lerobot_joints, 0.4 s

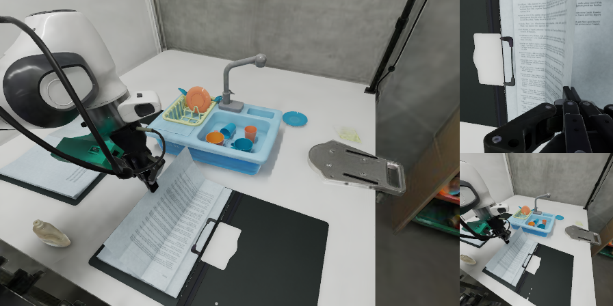R joints 27 25 -30 -141 -5 162 6, 468 -76 138, -2 -23 -97, 2 97 -23, 1. Camera 223 -369 559, 67 29 -69, 39 -92 0
{"j1.pos": 26.9, "j2.pos": 25.1, "j3.pos": -30.2, "j4.pos": -141.4, "j5.pos": -5.1, "j6.pos": 161.9, "j7.pos": 6.4, "grip.pos": 1}

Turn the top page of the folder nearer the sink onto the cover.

{"j1.pos": 11.5, "j2.pos": 17.1, "j3.pos": -26.5, "j4.pos": -140.1, "j5.pos": 0.5, "j6.pos": 156.4, "j7.pos": -12.6, "grip.pos": 0}
